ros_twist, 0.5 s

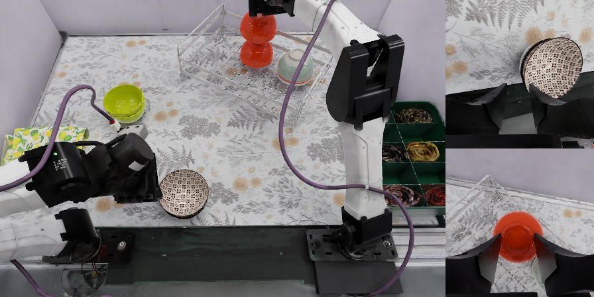R 600 -117 214, 83 19 -53, 21 -98 -2, 53. L 101 155 97, 42 -23 -88, -4 -97 24, 37. Camera -136 -8 706, 50 0 -87, 0 -100 0

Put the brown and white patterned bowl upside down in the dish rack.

right_twist: {linear: {x: 0.011, y: 0.002, z: -0.081}, angular: {x: -0.03, y: 0.09, z: -0.02}}
right_gripper: {position: 0.013}
left_twist: {linear: {x: 0.010, y: -0.004, z: -0.028}, angular: {x: 0.21, y: 0.13, z: 0.03}}
left_gripper: {position: 0.027}
